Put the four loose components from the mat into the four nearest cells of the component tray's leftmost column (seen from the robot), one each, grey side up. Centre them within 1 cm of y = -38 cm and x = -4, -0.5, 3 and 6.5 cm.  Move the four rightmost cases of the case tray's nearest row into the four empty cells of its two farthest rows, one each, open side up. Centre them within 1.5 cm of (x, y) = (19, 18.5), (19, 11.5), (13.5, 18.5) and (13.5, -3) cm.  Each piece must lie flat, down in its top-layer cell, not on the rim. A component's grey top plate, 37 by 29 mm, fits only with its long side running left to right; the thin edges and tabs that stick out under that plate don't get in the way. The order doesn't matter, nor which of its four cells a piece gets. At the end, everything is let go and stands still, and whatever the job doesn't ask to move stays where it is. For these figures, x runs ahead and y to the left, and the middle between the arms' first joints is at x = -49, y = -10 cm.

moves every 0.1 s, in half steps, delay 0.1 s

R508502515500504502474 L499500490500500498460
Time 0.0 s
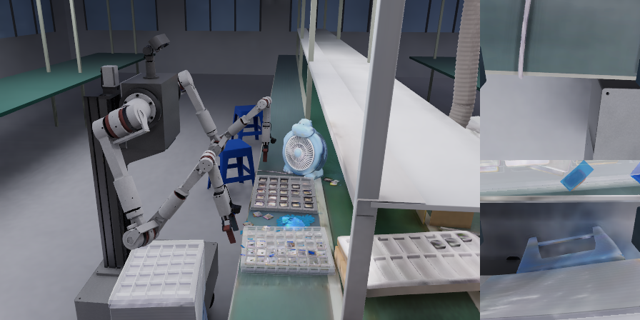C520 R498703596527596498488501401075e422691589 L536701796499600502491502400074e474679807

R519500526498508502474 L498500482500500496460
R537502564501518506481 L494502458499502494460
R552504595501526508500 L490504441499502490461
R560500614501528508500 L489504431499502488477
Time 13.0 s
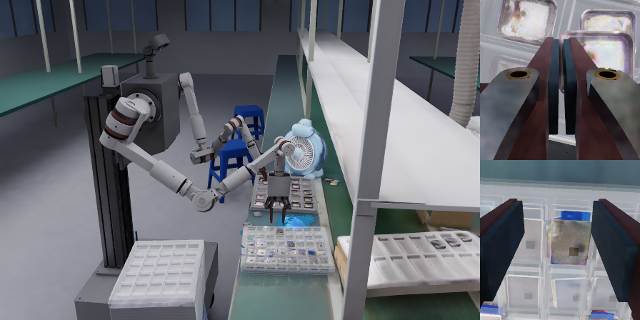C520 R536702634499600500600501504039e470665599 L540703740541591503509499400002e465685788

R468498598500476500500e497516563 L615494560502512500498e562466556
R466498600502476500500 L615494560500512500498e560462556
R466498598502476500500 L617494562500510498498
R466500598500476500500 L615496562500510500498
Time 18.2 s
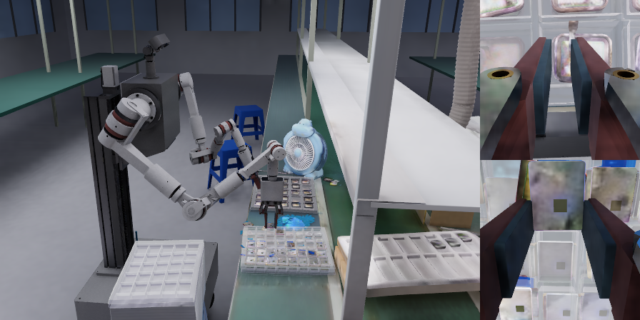C520 R531704620500600501600500496028e463670592 L526704715540591494486500401011e462686781

R500506498500502500490 L506520497500502500500
R502510498 L510540495498504498500
R500512498 L506542501
R500512500 L502536504
R500514500 L503522506
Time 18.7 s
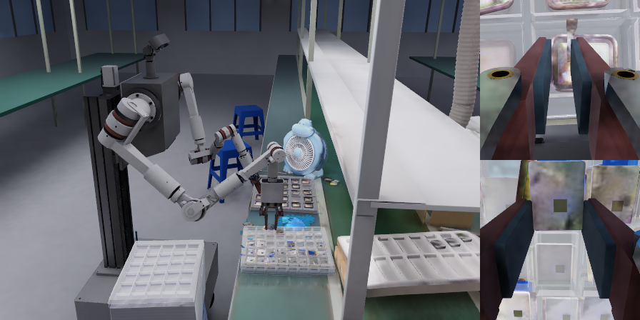C520 R531706620500600501600500495028e463671592 L527711715541591492484499401011e460687784

R498512500 L503512510e486506497
R498508500498502500514 L503508508e485506495
R500502500498502500513 L501510506
R500500500500500500510 L500506504502500502490
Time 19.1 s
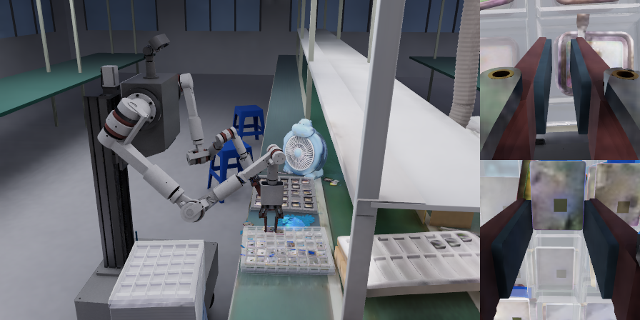C520 R531707619500600500600500495038e462671592 L527713716541591492484498401011e458689784

L500504502502500502490
hold
hold
hold
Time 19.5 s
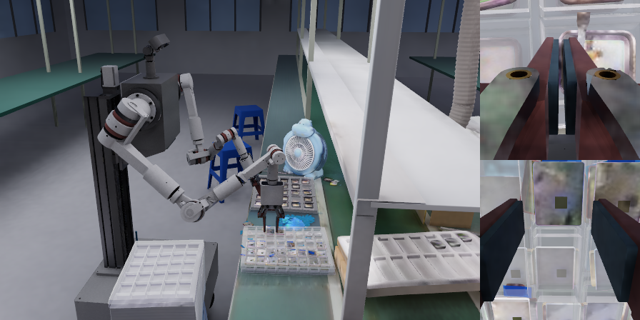C520 R531707619500600500600500495039e462671593 L527714717540591494485500401002e459688784

hold
R500488500 L502480500
R500474500 L504460500
R497478508500508500513 L517446506
R492486517500518500513 L528442513
R480492538500540500509 L563462530498498498498
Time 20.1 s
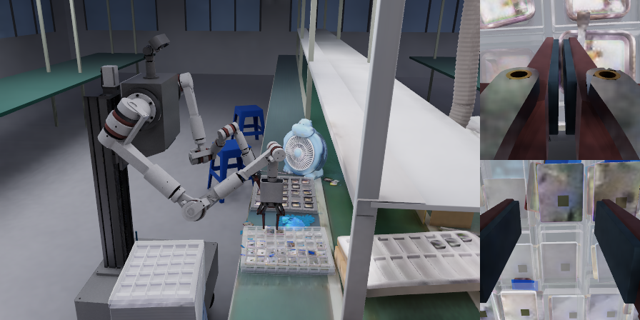C520 R530704621499600500599501488050e463671595 L530705719540592494485501401002e464685783

R469494553500558500500 L593484545
R462496564502562500500 L608494555500496500498
R462496564502564500500 L613494557
R463498566502564500500 L613494557502494498498e559464540
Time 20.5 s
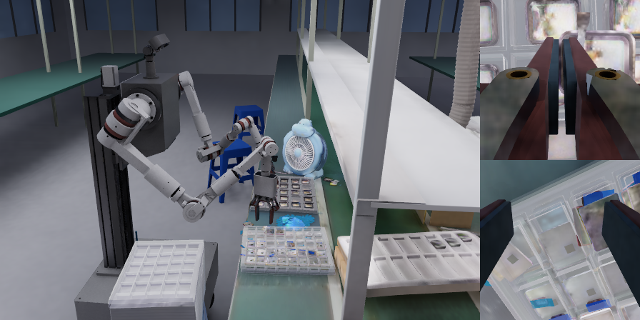C520 R522703634499600500579501438051e459676609 L554702730541591494486499401002e475679788

R463500568500564500500 L611496557500494498498e558460538
R461502568500564500500 L611498559
R459502569502564500500 L613498561502496500498
R466512558502552500500 L592498549
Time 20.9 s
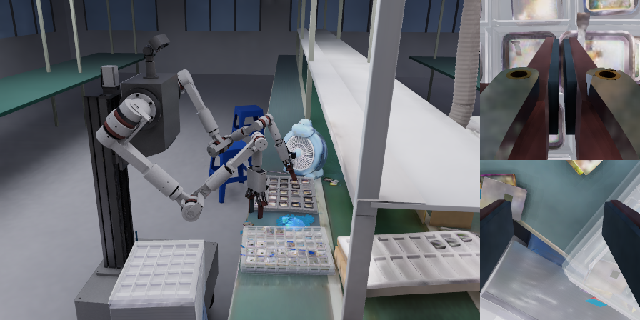C520 R514703647499600500540500408051e454679623 L577702741541591495489500401002e484672794

R475522549502540500500 L570500537
R483528528500524500500 L540508520500498500498
R490528515500510500500e481512496 L519518512
R496524502e492508483 L508520503
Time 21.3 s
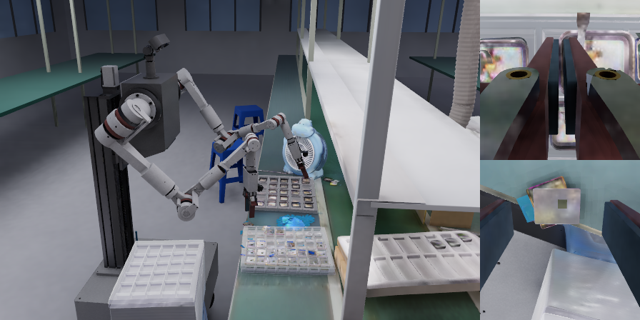C520 R512708652500600501525501403051e449682629 L585705745541591496490500401002e488668796

R501518492 L502518502
R502508496 L498510500
hold
hold
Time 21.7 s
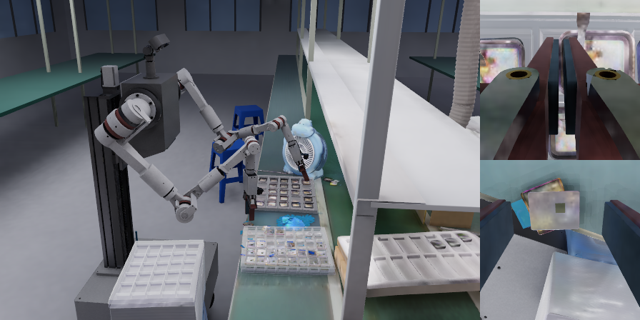C520 R512710652500600500524500403051e447683628 L585706745541591496490500401002e488669796

hold
R494516501500496500500 L502512500
R488530503500494500500 L502524500
R490536501 L500528500
R496536500 L498528500
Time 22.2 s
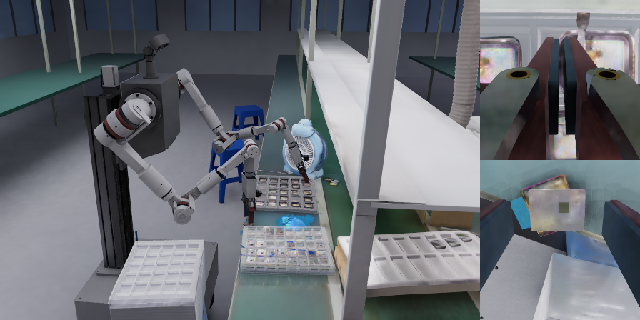C520 R511714652500600500526500404051e445684627 L585710745541591495490500401002e487670796

R498526500 L498522500
R498518500e494504485 L498518502
R498510500500500500476e500502484 L500510500498500500514
R500504496500500500476 L500504500500500500509
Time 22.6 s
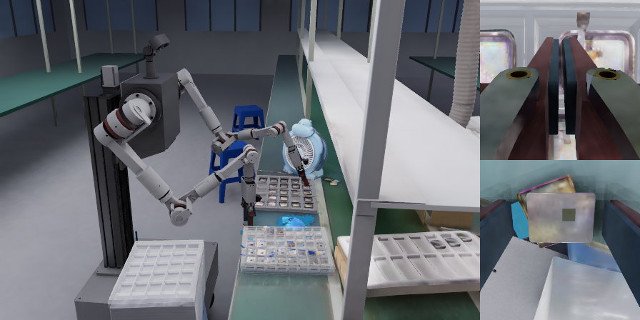C520 R510719652500600500527501404044e443686626 L585714745541591495489499401004e486671796

R500500498500500500484 L500500500500500500506
R500500500500500500492
R500500500500500500492
R500500500500500500492
hold
R500480500 L502480500
R500460500 L504460500
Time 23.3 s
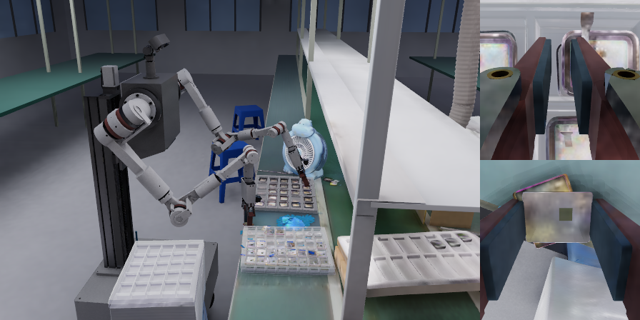C520 R510718652499600500527501404036e444685625 L585713745540591496490500401011e486670796

R505444493 L487444487
R509436487500504500490 L467434477500502500500
R519432468500512500490 L434452445500508500500
R523430453500516498490 L405470421500510498500
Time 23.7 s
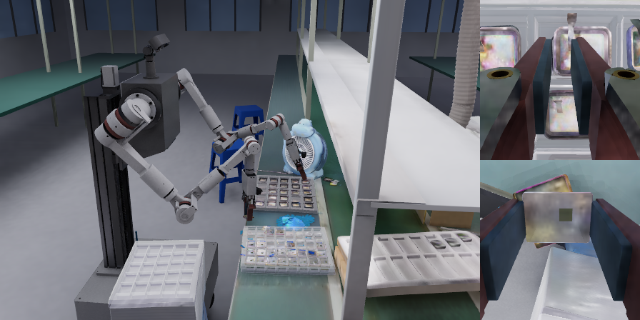C520 R511705649499600501524501403036e450682624 L578701740541591495488500401011e486670793

R525458447500518498490 L388488409498512500500
R526486445500518498490 L386496407498514500500
R524496443500518500490e512494465 L384498408500514500500
R522498443500518500490 L384500408500512500500
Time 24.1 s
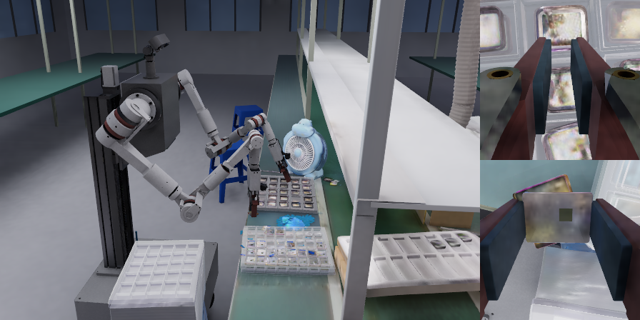C520 R517700636500600500509500400036e456678619 L551700719540591491478500402011e478676784

R524500443500518500490 L386502405500512500500
R524502443500518500490 L384502406500512500500e467514457
R519502454500514500490 L404502424498510500500e474510466
R514504464500510500490 L428504443500510500500
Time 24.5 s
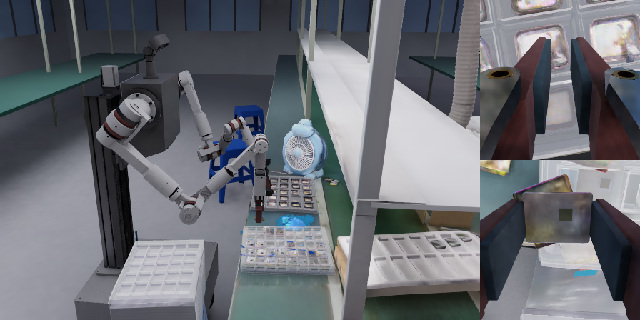C520 R521700625500600501498501400036e458677614 L530700702539591488471500404011e471679776

R508512479500506500490 L456512466
R503520492 L478520482
R502518498 L493520495
R500518498 L500518498
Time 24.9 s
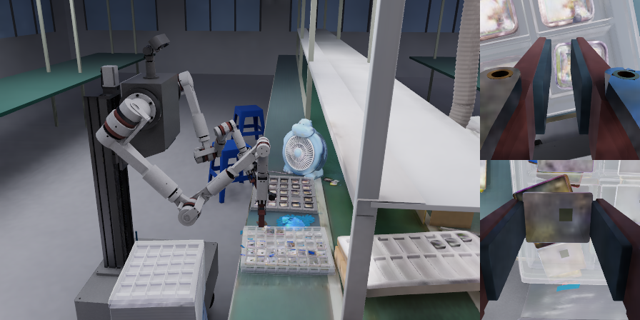C520 R522703623500600501496501400036e457678612 L525702698539591487469499405011e469681774

R500510500 L500510500
hold
hold
hold
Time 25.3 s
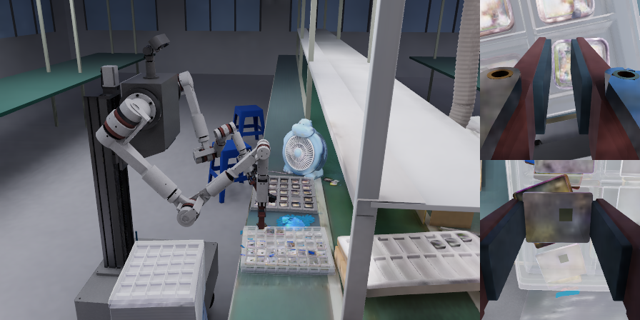C520 R522704623500600501496501400036e456678612 L525705698539591488470500404011e467681773

hold
R500504500500502500490 L501516490500492500500
R500510500 L500530478500482500500
R500512500 L495536474500482500500
R498512500 L496536478500486500500
R498512500 L497526488500492500500
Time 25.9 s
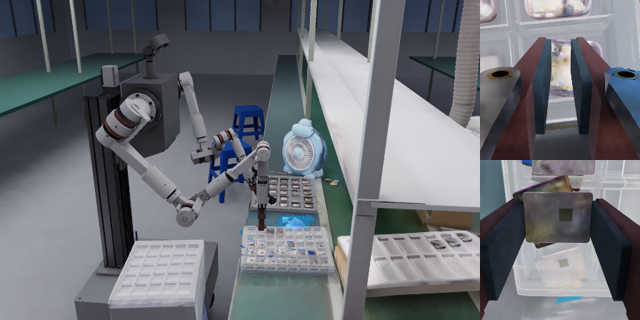C520 R522706623500600501495501400036e455679612 L525712694540591492482500402011e465682770

R500510500 L498518496
R500506500500500500514 L499510490500492500500
R500502500500500500512 L498504482500486502500
R500500500500500500510 L499484488500492500500
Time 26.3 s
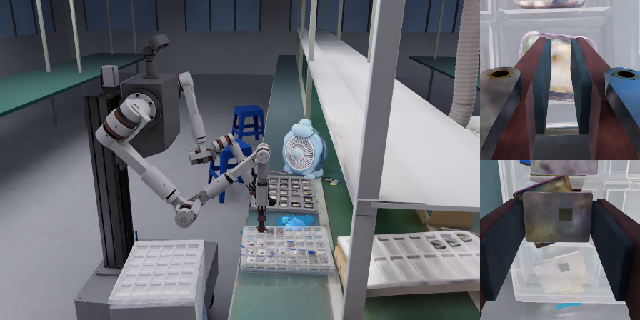C520 R522708623500600501495501400046e454680612 L525714692540591494487500401011e463682768

L500470502
L498474522498500500506
L496482537498500500506
L497500530
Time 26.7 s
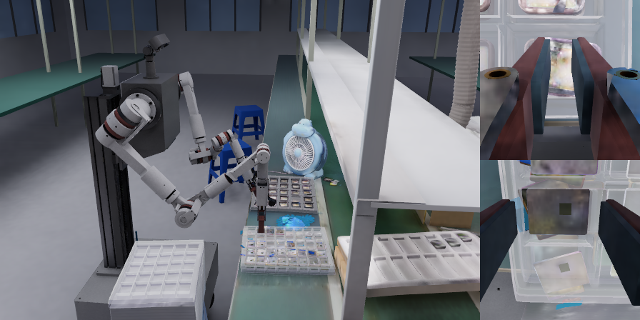C520 R522708623500600501495501400047e454680612 L524708696541591495489499401016e463682767

L502512516
L503520508
L504526504
L502522502
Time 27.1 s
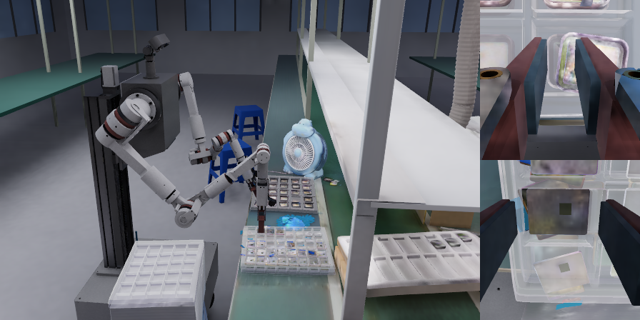C520 R522708623500600501495501400047e454680612 L525712697541591494488499401016e462683770

L502516502
L500508500500500500484
L500502500502500500484e491502493
L500500500502500500493e491502491
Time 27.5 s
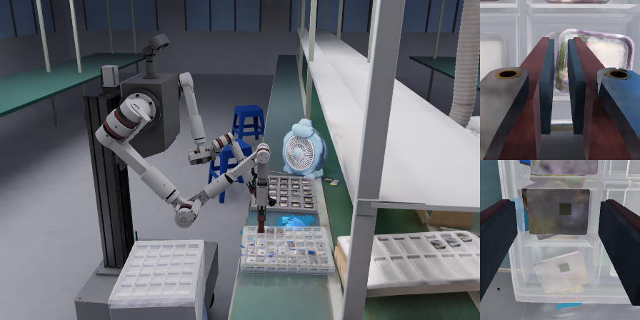C520 R522708623500600501495501400047e454680612 L525714697541591494488499401002e462684771

hold
hold
hold
R500488500 L502482500
R500478500 L504460500
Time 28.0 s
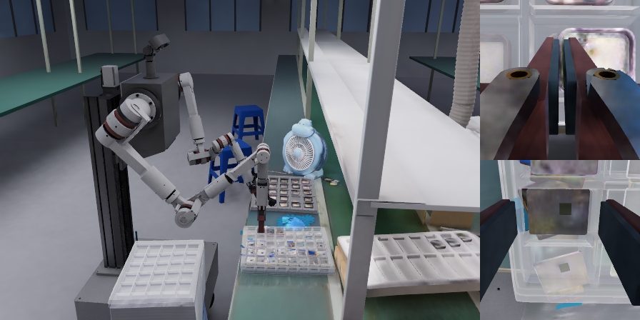C520 R522707623500600501495501400047e455679613 L525712698541591496489500401002e463683769

R505478510500502500500 L521448504
R508484517500506500500 L535442510
R512488539500510500500 L579460526
R516490555500514500500 L616482536
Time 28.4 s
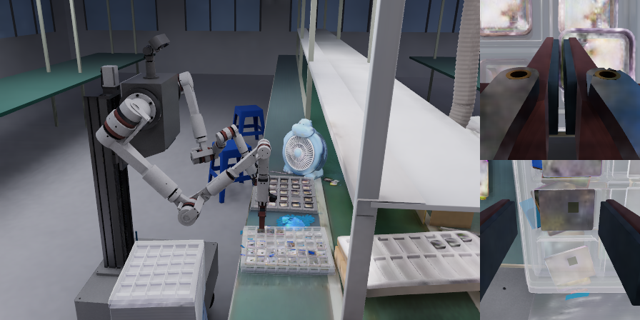C520 R524703629499600500488500401047e458677617 L537703701541591494488499401002e471677770

R517494567502514500500 L634492546e581456542
R517496569500514500500 L638494548500496500498e587448547
R514508559500512500500 L617496544
R511522547500508500500 L590498533
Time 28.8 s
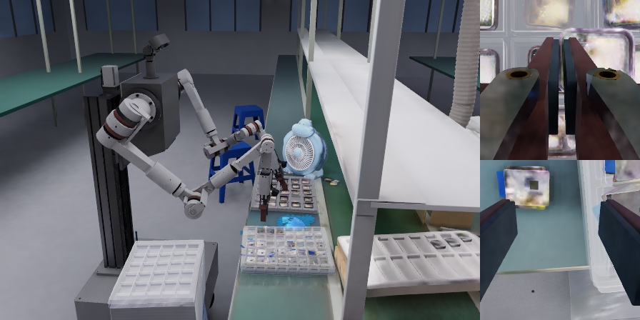C520 R527703640500600501479501402047e459675625 L561702709541591495490499401002e482671776

R505528526 L552512519
R501528514500502500500 L527518509e521486526
R500524502e493508487 L508522503e517492526
R500518498e496506480 L505516506
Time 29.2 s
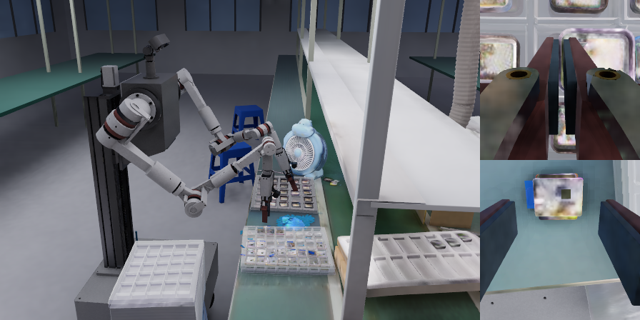C520 R528708644500600501476501403047e458676627 L567706711541591495490499401002e487667779

R501510492 L500508502
R500504498
hold
hold
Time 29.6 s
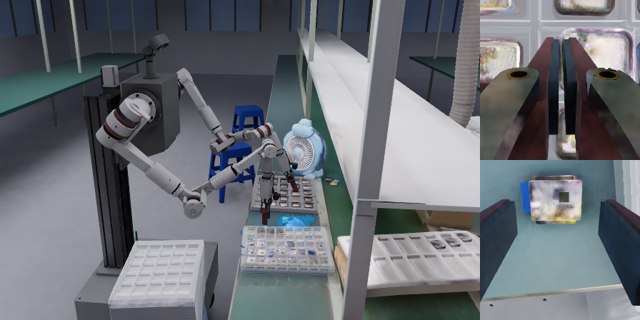C520 R528710643500600500476500403047e457677626 L568707711541591495489499401002e487667780

R502514502 L502512500
R506530503502496500500 L502524502500498500498
R502536502 L500530504
R498536500 L500530502
R498528500 L498524500e506498515
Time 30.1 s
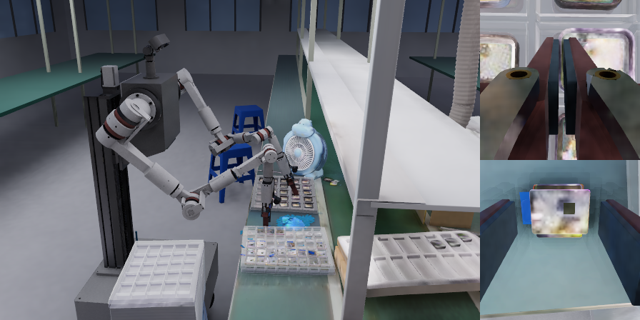C520 R529717644500600501477501403047e455678625 L568713711541591495490499400002e487668782

R498518500 L498516500e508496515
R500508500498500500480 L502506504500500500514
R500502500498500500480e503500488 L502502502500500500509
R500500500500500500486e503500486 L500502500500500500506
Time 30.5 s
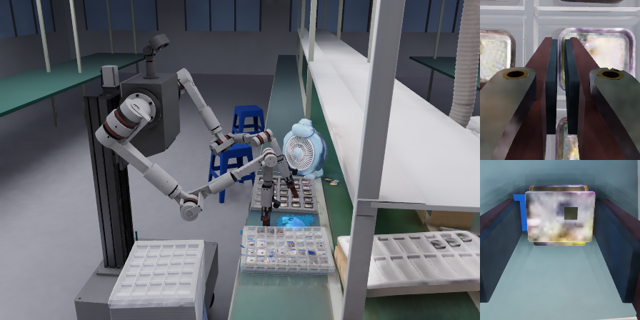C520 R529719644500600501478501402036e454679625 L568714712541591495491499400012e487668783

R500502496500500500492
R500500498500500500492
R500500500500500500492
hold
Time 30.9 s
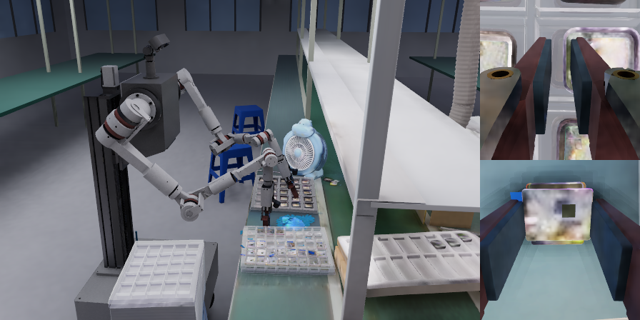C520 R529719644500600501478501402036e455678624 L568714711541591495491499400011e488668783

hold
R500480500 L500480500
R500460500 L500460500
R502444500 L490448501
R502436500 L482440502
R493430489500496498490 L466444502500500500540
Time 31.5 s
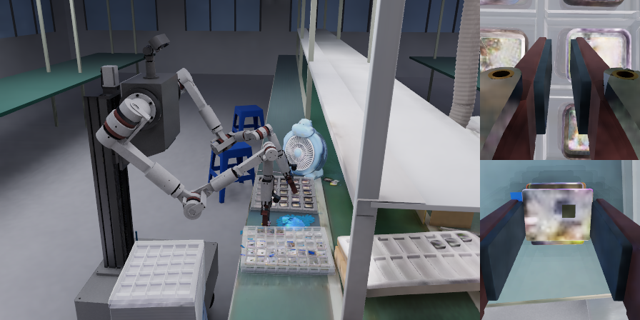C520 R528707643499600500478500402036e459676622 L565703713540591496491500400016e489667782

R483430476500494500490 L454450503500500500540
R460458444500488500490 L458464502500502498540
R437486418500482498490 L466474502500502498537
R437506420500484500490 L478486500500500500524
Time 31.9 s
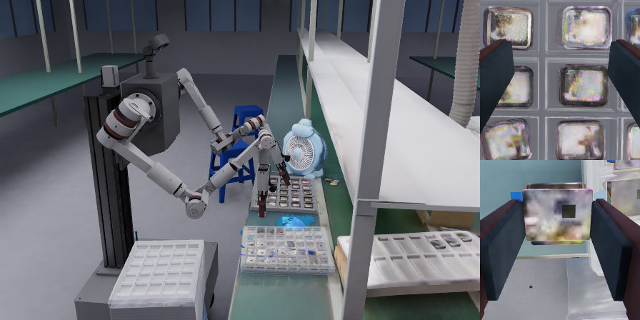C520 R518699631500600501489501401036e458677615 L556696713541591496490500400071e488667782

R451508437500488500490 L488492499498500500512
R472514463500492500490 L496496500e505496508
R486522481 Le507494505
R493522493
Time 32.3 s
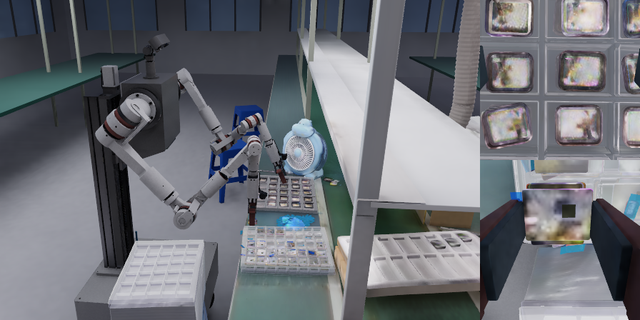C520 R513702624499600501494501400036e453681608 L555696713541591495490499400078e488667783

R498518496
R500510500
hold
hold
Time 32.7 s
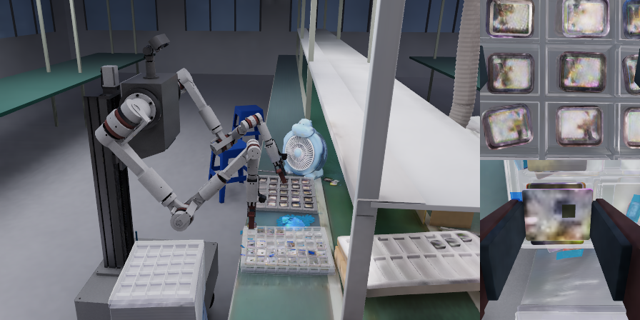C520 R513704624500600501494501400036e451682608 L555696713541591495490499400078e488667783

hold
R500504502
R500510502
R498512502
R498512500
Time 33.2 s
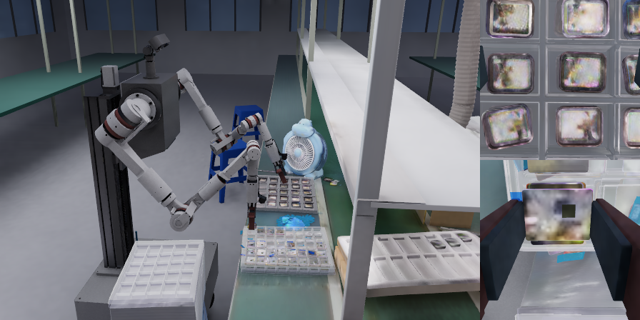C520 R513706624500600501494501400036e450682608 L555696713541591495490499400078e488667783

R500512500
R500512500
R500508500500500500514
R500504500500500500513
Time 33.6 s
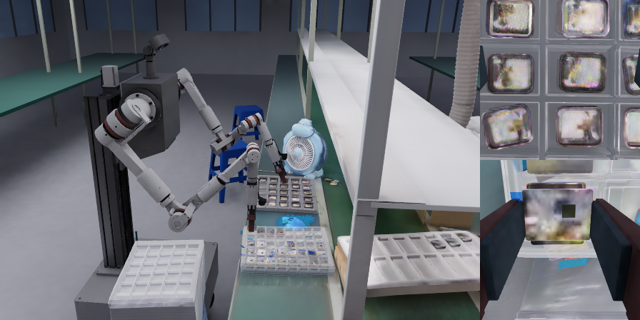C520 R513707624500600501494501400042e449683608 L555696713541591495490499400078e488667783

R500500500500500500510
hold
hold
hold
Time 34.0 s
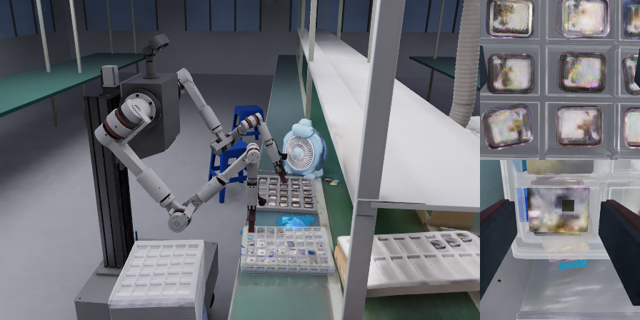C520 R513708624500600501494501400047e450683608 L555696713541591495490499400078e488667783

R500480500
R500460500
R496448496
R489442489
R480444480500500500531
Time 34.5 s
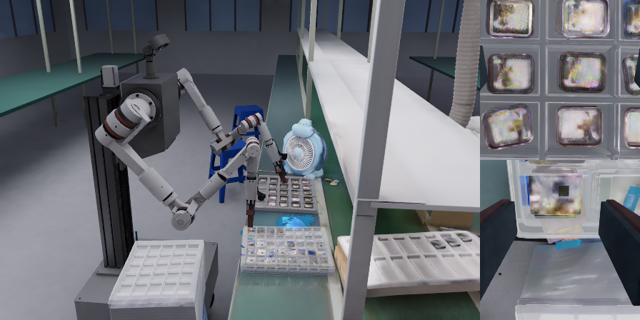C520 R511699623499600501494501400047e453680607 L555696713541591495490499400078e488667783

R471450473500500500531
R473464475500500498522
R480474480500500498506
R487486487
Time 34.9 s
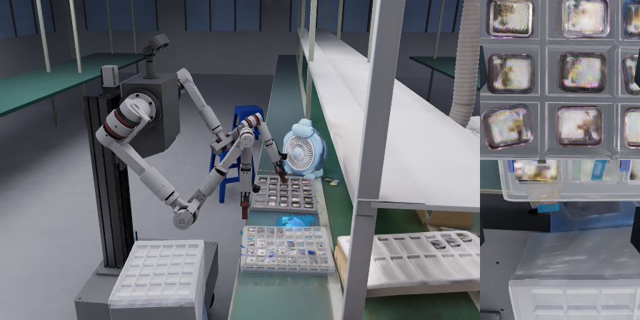C520 R505690618499600501494501400077e455678604 L555696713541591495490499400078e488667783

R493492493
R498496498
hold
hold
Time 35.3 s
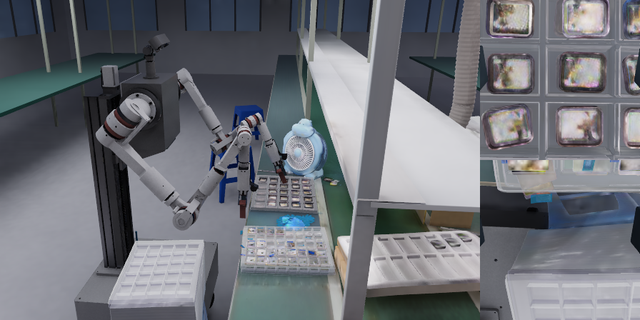C520 R505689618500600501494501400077e456678603 L555696713541591495490499400078e488667783

hold
hold
hold
hold
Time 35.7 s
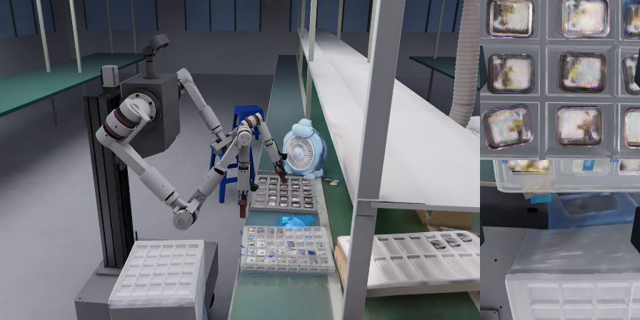C520 R505689618500600501494501400077e456678603 L555696713541591495490499400078e488667783

hold
hold
hold
hold
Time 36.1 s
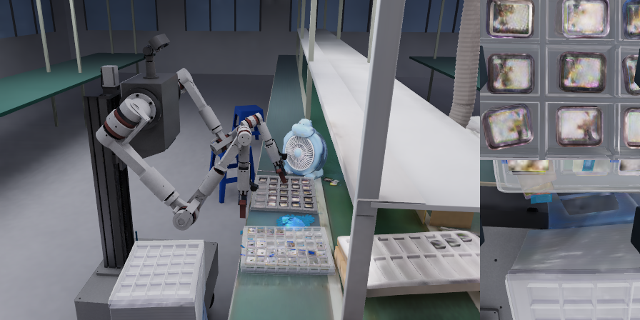C520 R505689618500600501494501400077e456678603 L555696713541591495490499400078e488667783

hold
hold
hold
hold
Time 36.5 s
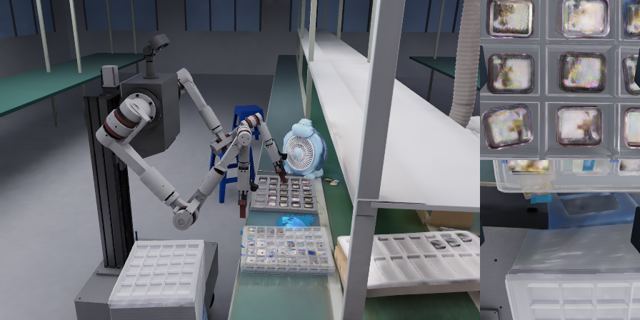C520 R505689618500600501494501400077e456678603 L555696713541591495490499400078e488667783

done
